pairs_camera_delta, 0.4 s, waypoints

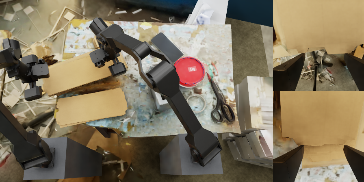R -113 -134 1008, -15 23 96, -41 -90 15, 66. L -410 -33 980, 11 29 95, 24 92 -31, 66. Camera 982, -1 -33 -94

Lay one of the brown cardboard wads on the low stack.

R: position x=-3 y=+4 z=-6 rotation rx=+0.2 ry=-1.4 rz=+0.3 grip=-1 | L: position x=+5 y=+2 z=-2 rotation rx=+0.1 ry=+1.8 rz=+0.1 grip=+1
